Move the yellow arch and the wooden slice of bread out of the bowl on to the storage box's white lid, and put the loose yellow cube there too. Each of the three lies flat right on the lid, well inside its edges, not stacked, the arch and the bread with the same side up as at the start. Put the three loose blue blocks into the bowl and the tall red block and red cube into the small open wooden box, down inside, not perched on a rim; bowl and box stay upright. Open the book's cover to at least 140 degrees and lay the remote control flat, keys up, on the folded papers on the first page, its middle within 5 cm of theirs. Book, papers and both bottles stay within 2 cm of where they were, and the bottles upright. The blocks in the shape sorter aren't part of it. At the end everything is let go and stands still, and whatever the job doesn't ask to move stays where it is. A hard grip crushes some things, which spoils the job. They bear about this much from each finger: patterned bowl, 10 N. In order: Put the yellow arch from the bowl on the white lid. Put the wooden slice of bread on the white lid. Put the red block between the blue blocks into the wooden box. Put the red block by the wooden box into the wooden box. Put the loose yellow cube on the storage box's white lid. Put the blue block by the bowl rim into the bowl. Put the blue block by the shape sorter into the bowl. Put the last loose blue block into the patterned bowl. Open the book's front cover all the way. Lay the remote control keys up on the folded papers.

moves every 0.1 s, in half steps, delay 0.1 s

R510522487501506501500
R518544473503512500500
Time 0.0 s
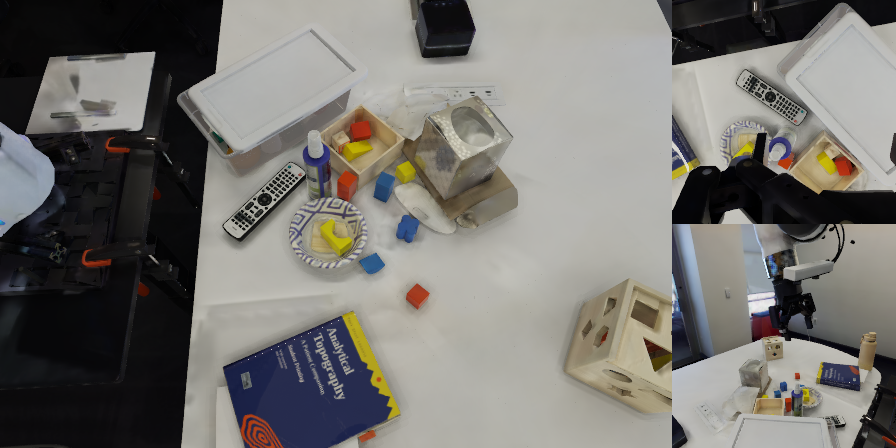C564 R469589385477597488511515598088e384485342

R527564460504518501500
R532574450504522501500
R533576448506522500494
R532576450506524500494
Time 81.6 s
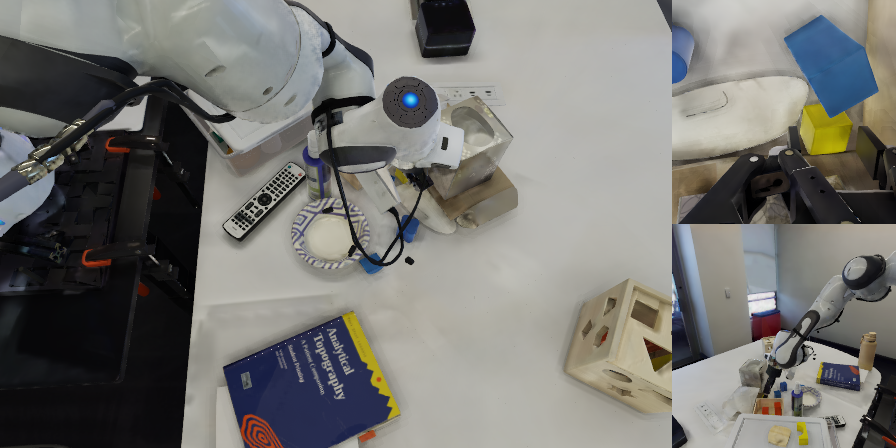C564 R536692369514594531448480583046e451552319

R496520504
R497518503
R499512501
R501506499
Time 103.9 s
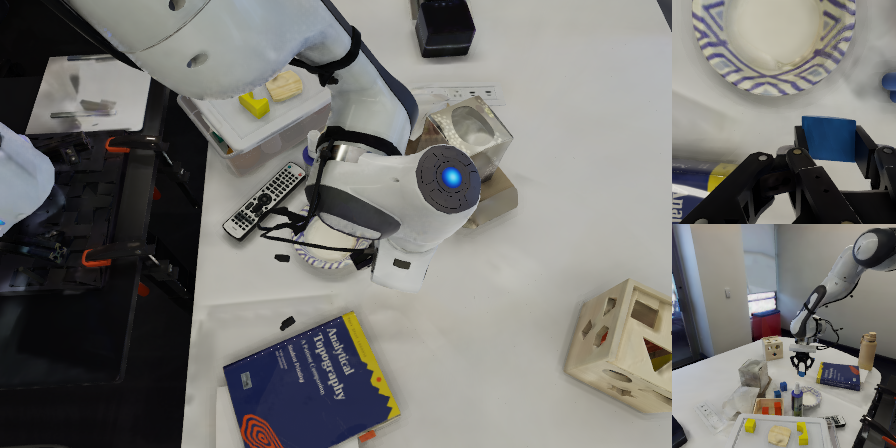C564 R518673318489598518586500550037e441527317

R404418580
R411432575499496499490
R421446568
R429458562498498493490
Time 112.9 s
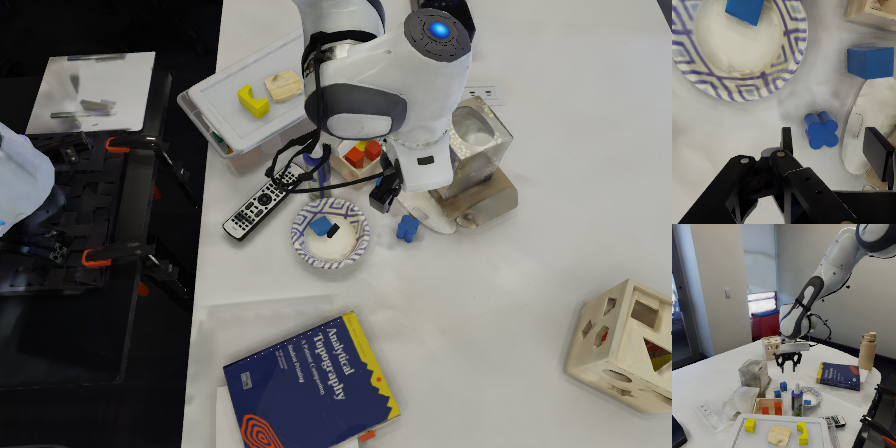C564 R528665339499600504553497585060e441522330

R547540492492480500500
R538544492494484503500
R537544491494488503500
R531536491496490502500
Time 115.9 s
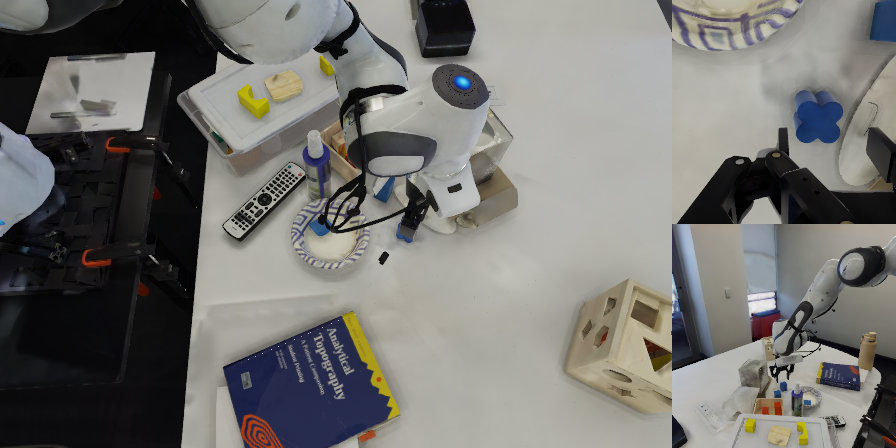C564 R537688337499600500543500590060e450544331

R486540500
R489522500
R493508502
R496500502497500500460
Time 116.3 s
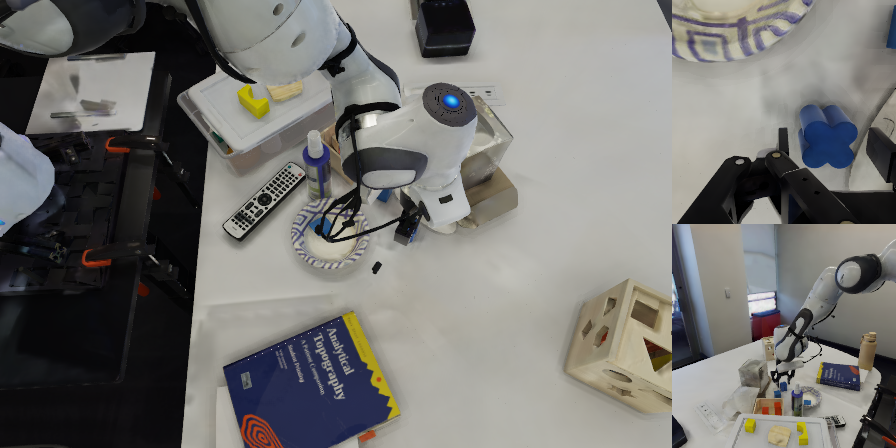C564 R535693337499600501543500590060e451548331

R497496500497500500460
R497496500497500500460
R497496500500502500460
R497496500500502500462
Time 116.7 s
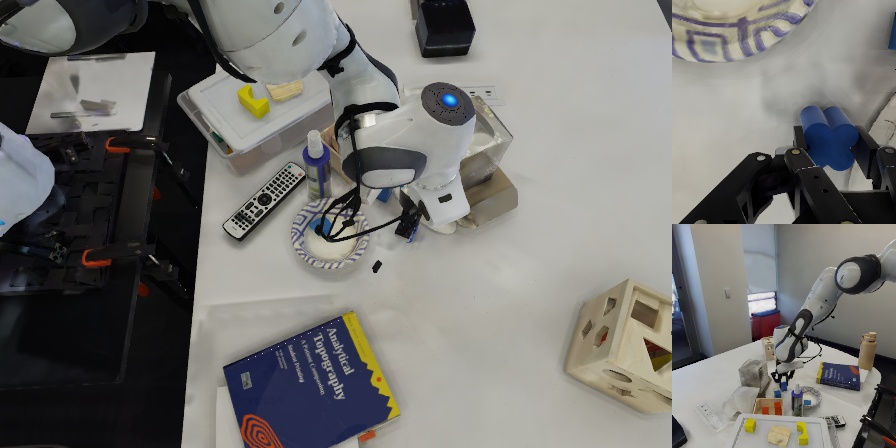C564 R536693338500600500542500591036e451548332

R496496499500502500464
R496496499500502500464
R497496500500500500464
R496496502
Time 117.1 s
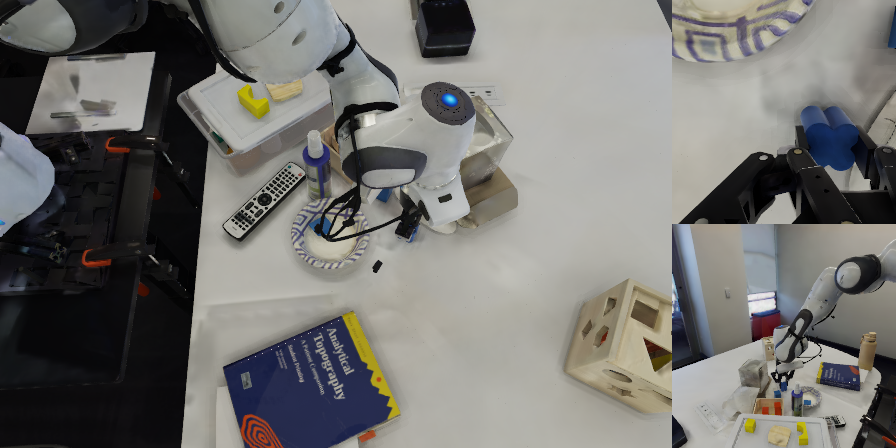C564 R536693337500600500543500590036e451548332

R496496502
R496496502
R496496502
R494496500
R497496500
R480460498500506500490
R465426496500512500490
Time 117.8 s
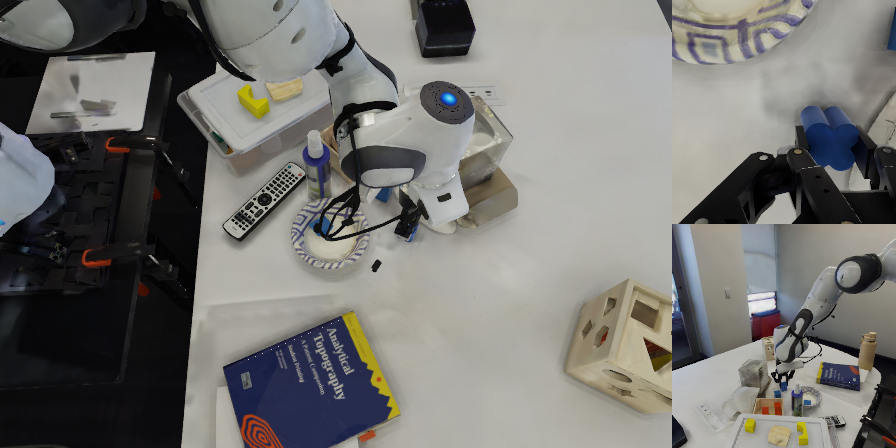C564 R535693338500600500543500590036e450545332

R438406493500522500490
R415398488501530501490
R399414486500534503490
R395432488501534501490
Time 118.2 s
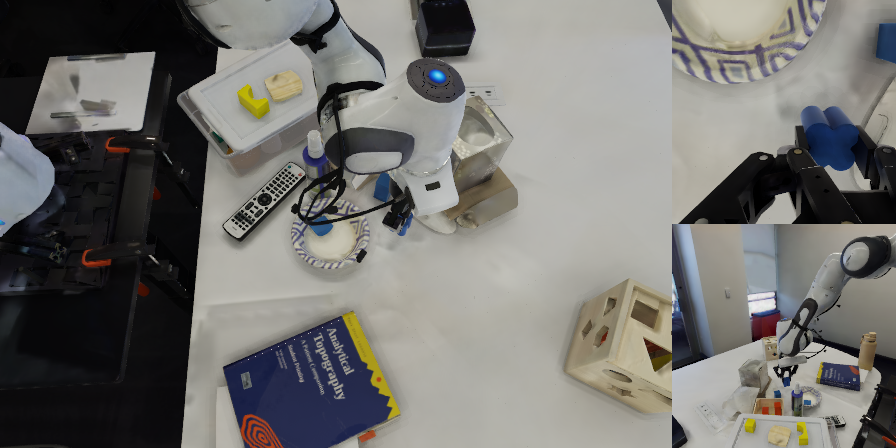C564 R527680336500600499554501584036e446533332

R394458489501534501490
R401474494501534501490
R426486496501526501490
R443498498503524500490
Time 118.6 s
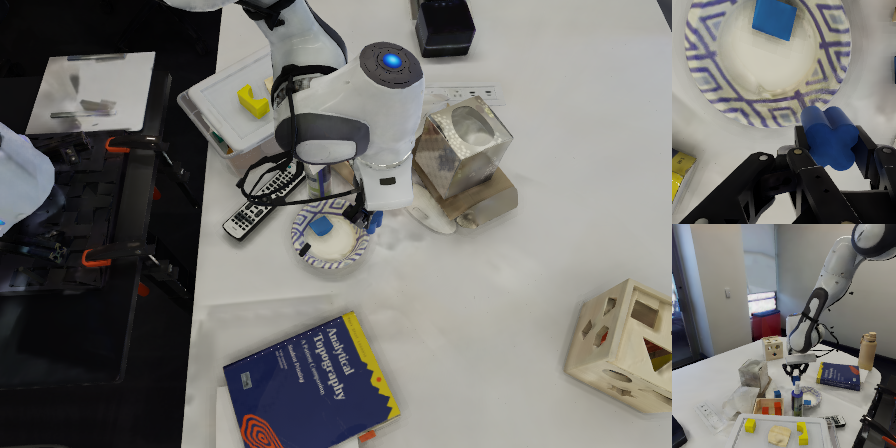C564 R513676334499600499566502575036e441522332

R458508498503522500490
R465514499501520499490
R476514499501516499490
R484514502501510499490
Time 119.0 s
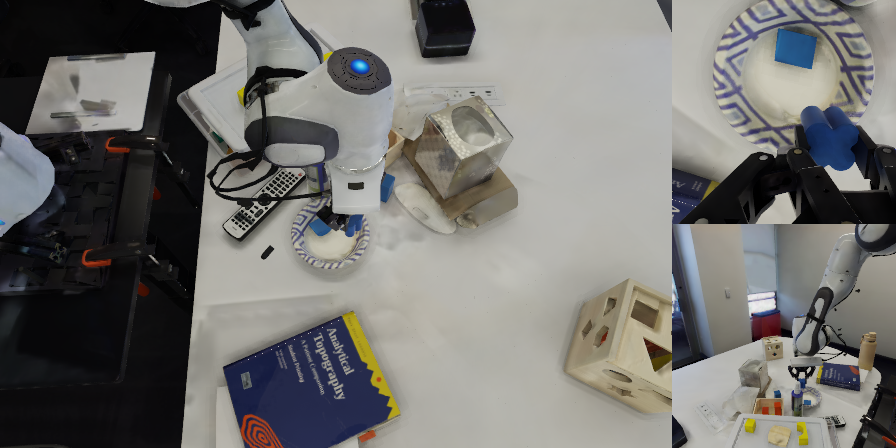C564 R505677333499600499573501569036e439520333

R494514503501508499490
R500514503
R503518503
R503520503
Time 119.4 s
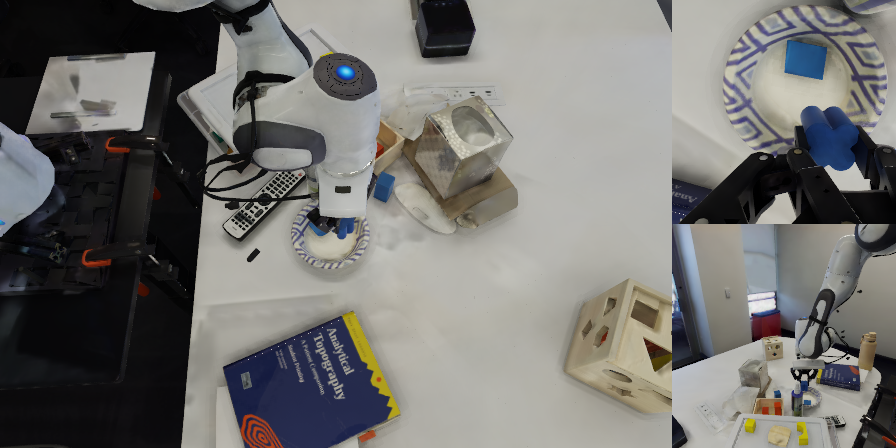C564 R503679333499600499574501567036e439520333

R503524503
R506522503
R510522504
R513518504
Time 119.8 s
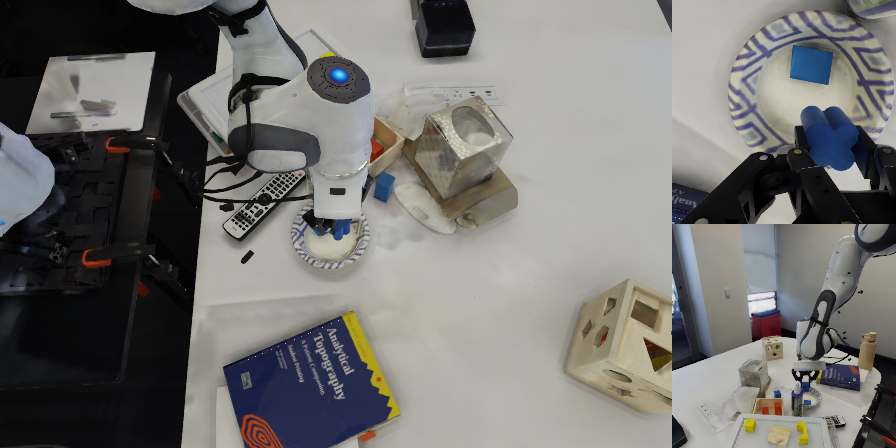C564 R501679333499600499574501567036e439520333

R516516504
R516516504
R516516504
R516516504
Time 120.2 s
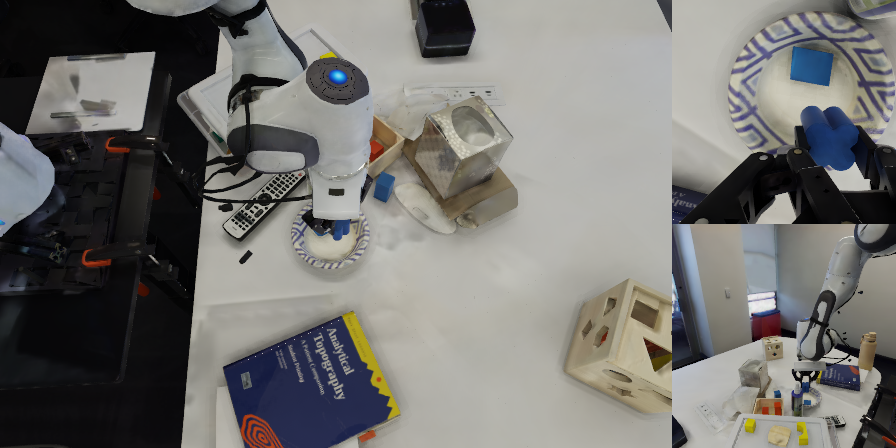C564 R501680333499600499575501566036e440521333

R516512501
R514508500
R510504498
R506502497
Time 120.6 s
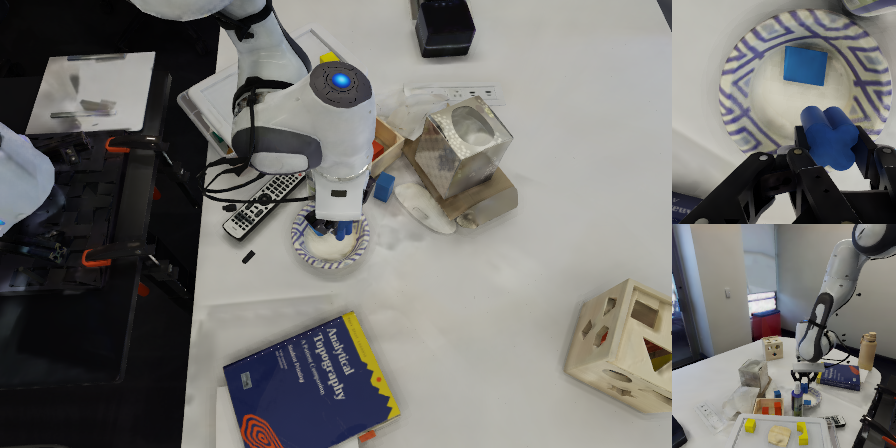C564 R503682333500600499576500565036e441522334

hold
hold
R497498500
R496498502
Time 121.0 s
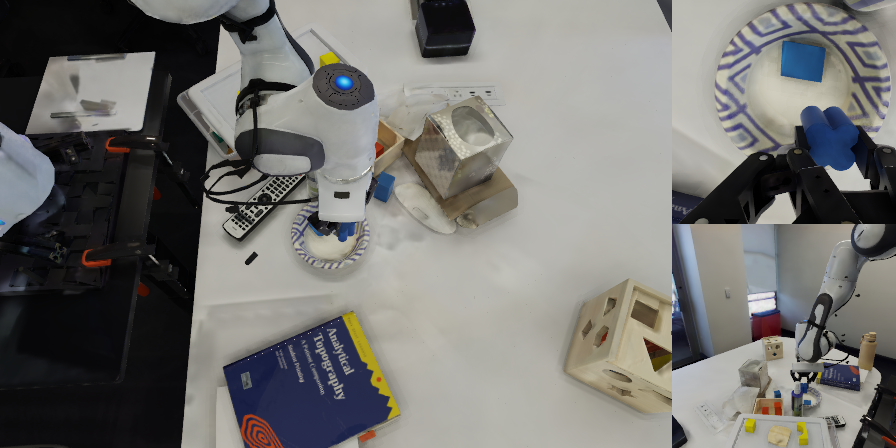C564 R504682333500600499575500566036e441523334

R496498502
R496498502
R496498502
R496498502
R497498500
R496498502
R496498502
R496498502
R497498500
R497496500
R497496500
R497496500
R497496500
R506512500
R513526498
R513540498
R513552498
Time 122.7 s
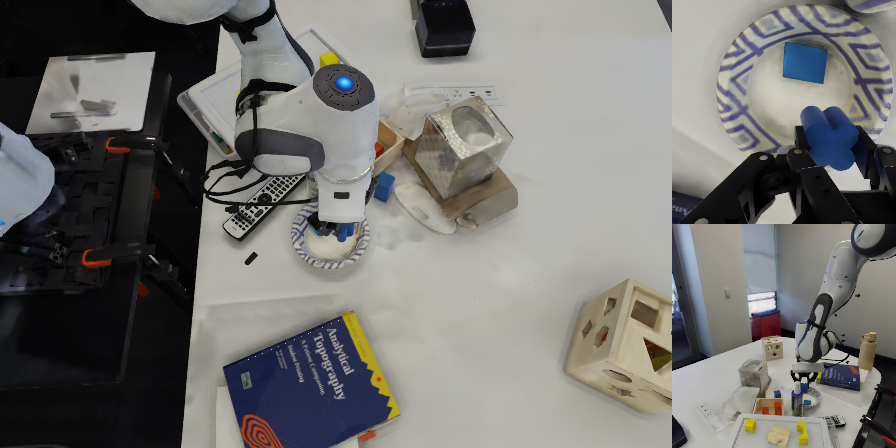C564 R503683333499600499575501566036e442524334

R511558500
R511556500
R510548498
R508542500
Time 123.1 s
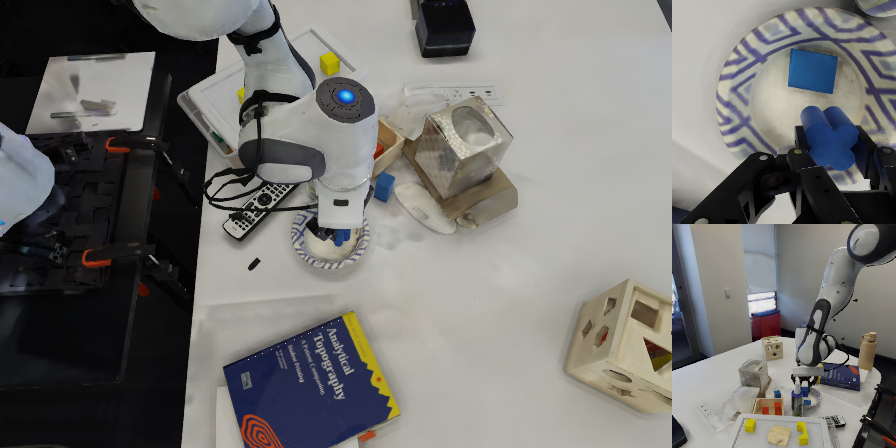C564 R502689333497600499575503566036e444527334

R511530500
R514522500
R517518500500500494514
R517514500500500494510
